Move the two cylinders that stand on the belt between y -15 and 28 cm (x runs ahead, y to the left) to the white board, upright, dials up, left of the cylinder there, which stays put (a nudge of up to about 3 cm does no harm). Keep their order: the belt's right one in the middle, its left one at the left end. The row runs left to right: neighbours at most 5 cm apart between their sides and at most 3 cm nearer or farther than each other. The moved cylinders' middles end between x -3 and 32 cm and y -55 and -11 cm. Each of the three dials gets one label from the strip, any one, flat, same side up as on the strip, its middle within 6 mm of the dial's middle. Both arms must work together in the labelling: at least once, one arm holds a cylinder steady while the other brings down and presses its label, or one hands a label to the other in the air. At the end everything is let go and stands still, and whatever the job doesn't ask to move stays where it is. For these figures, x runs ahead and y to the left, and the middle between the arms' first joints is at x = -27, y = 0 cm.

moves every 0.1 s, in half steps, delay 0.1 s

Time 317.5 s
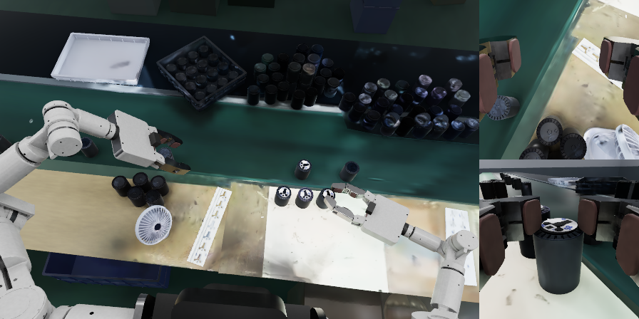C561 R589789372417509555555505583041e644759243 L449749391554582519529503404102e332691324

hold
hold
hold
hold
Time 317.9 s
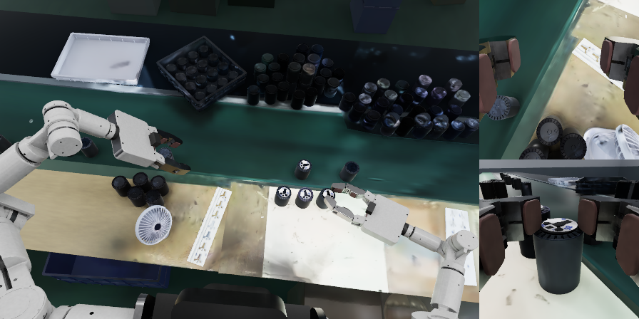C561 R589789372417509555555505583041e644759243 L449749391554582519529503404100e332691324

hold
R500494500
R500490500
R497494501
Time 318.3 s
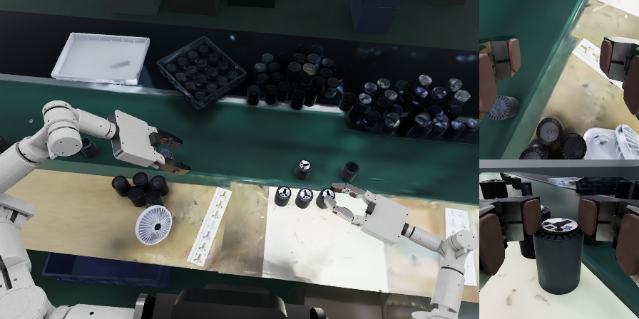C561 R589789372416510554555505584041e644759242 L449749391554582519529503404102e332691324

R494498501
R496500499
hold
R500500500
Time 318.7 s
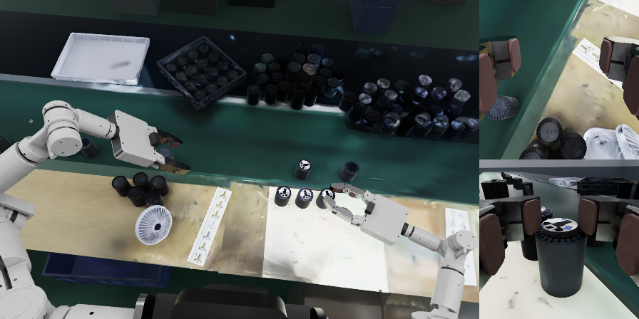C561 R588789372416510554555504584041e644759242 L449749391554582519529503404102e332691324

R500502500
R500504500
hold
R500504500
hold
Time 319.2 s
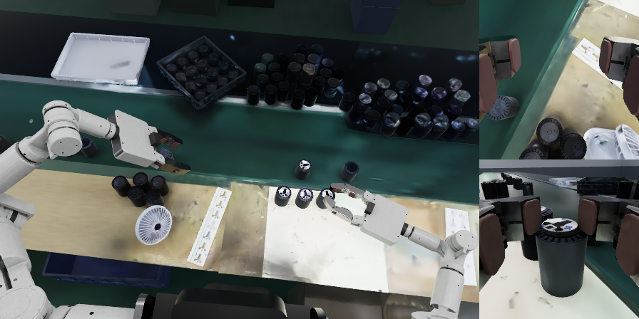C561 R588789372416510554555505584041e644759242 L449749391554582519529503404102e332691324

hold
hold
hold
hold
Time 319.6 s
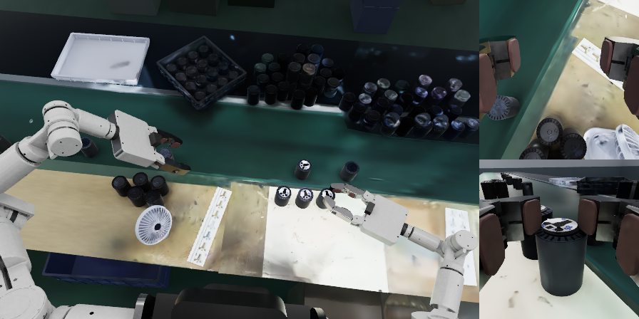C561 R588789372416510554555505584041e644759242 L449749391554582519529503404100e332691324

hold
hold
hold
hold
hold
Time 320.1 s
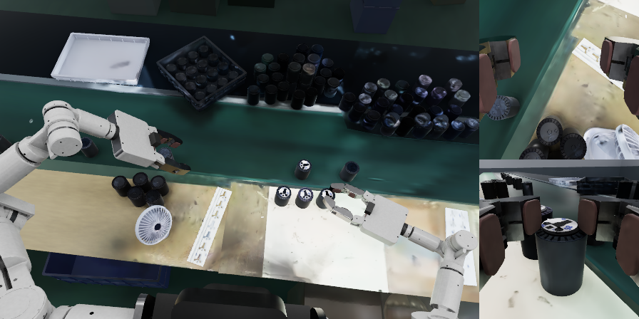C561 R588789372416510554555505584041e644759242 L449749391554582519529503404100e332691324

hold
hold
hold
hold
hold
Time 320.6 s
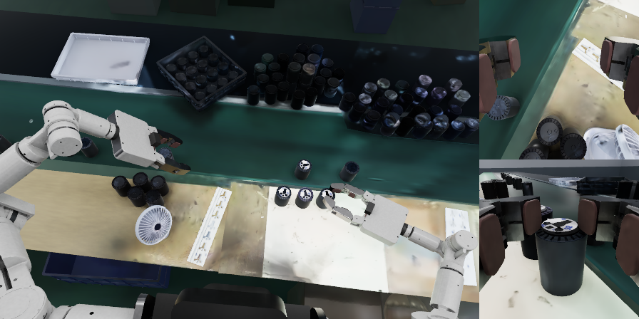C561 R588789372416510554555505584041e644759242 L449749391554582519529503404100e332691324

hold
hold
hold
hold
hold
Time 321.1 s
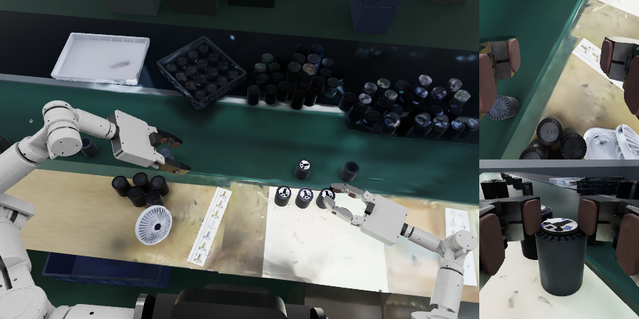C561 R588789372416510554555505584041e644759242 L449749391554582519529503404100e332691324

hold
hold
hold
hold
hold
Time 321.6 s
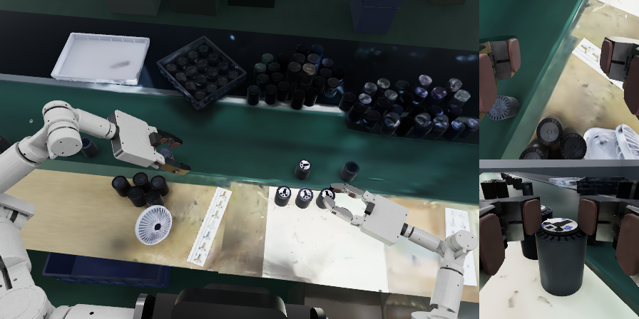C561 R588789372416510554555505584041e644759242 L449749391554582519529503404100e332691324

hold
hold
hold
hold
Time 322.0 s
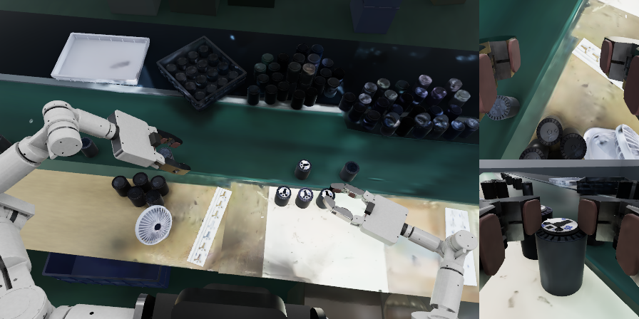C561 R588789372416510554555505584041e644759242 L449749391554582519529503404101e332691324

hold
hold
hold
hold
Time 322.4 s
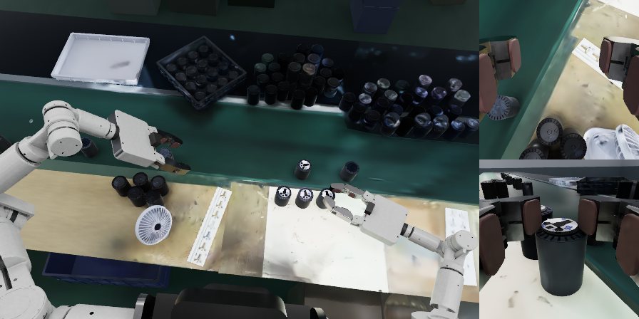C561 R588789372416510554555505584041e644759242 L449749391554582519529503404102e332691324

hold
hold
hold
hold
hold
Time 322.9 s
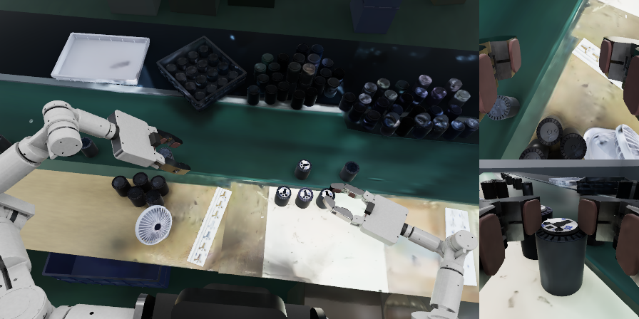C561 R588789372416510554555505584041e644759242 L449749391554582519529503404102e332691324

hold
hold
hold
hold
hold
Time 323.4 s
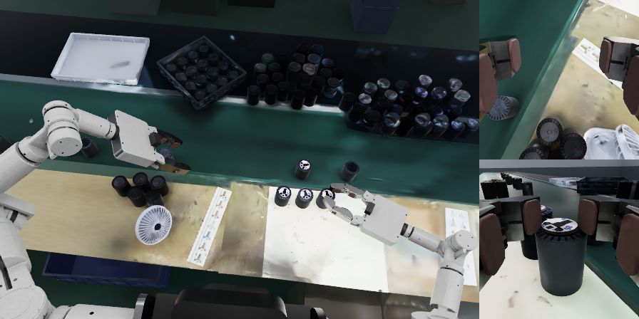C561 R588789372416510554555505584041e644759242 L449749391554582519529503404102e332691324

hold
hold
hold
hold
hold
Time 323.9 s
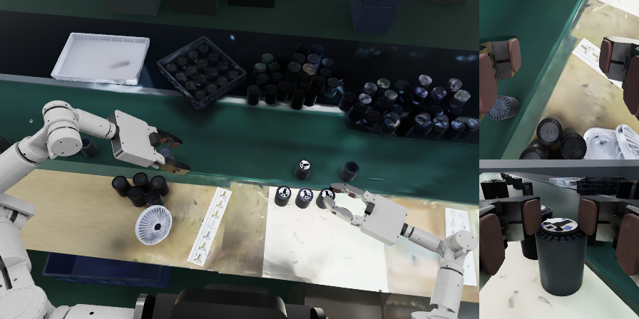C561 R588789372416510554555505584041e644759242 L449749391554582519529503404102e332691324

hold
hold
hold
hold
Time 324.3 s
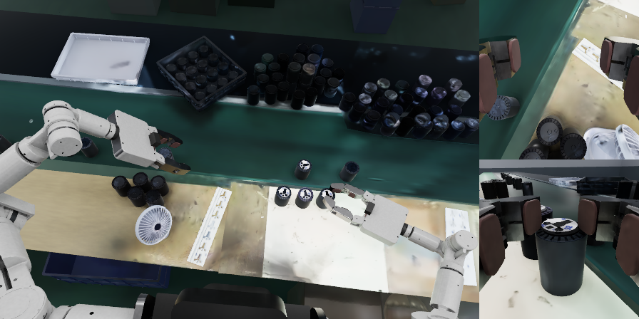C561 R588789372416510554555505584041e644759242 L449749391554582519529503404101e332691324

hold
hold
R500500500500500500540
R500498500500500500540
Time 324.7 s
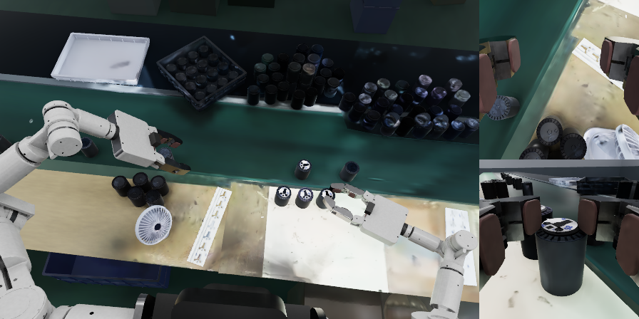C561 R588789372416510554555505584066e644759242 L449749391554582519529503404101e332691324

R500498500500500500526
R499498502500500500513
R501470498
R502444497
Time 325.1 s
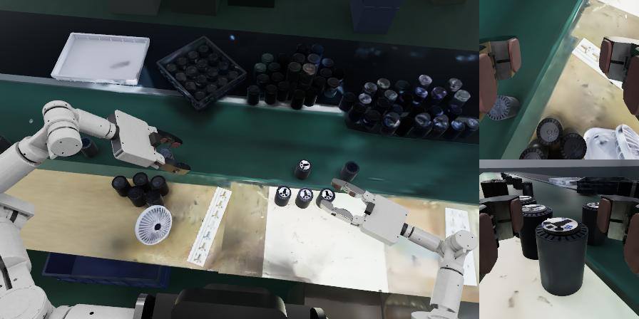C561 R587788371416510553554505584091e645758241 L449749391554582519529503404102e332691324

R518430474499496494500
R532426450497490491506
R543434437495488489500
R544446436495488489500
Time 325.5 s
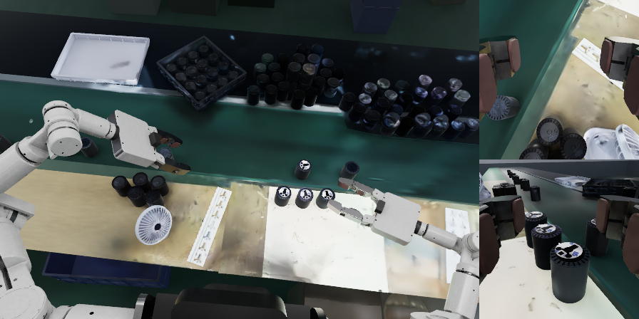C561 R593773363414515549550505586091e652753236 L449749391554582519529503404100e332691324

R538460446497490491500
R530468457496494492500e542460481
R515482479e527474485
R507498493
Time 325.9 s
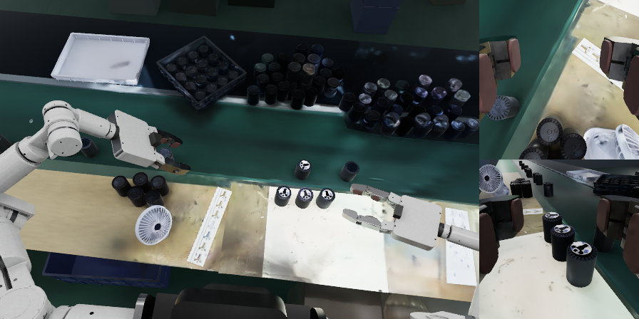C561 R600765354413520544546504589092e660747233 L449749391554582519529503404102e332691324

hold
R500500500500500500505
hold
hold
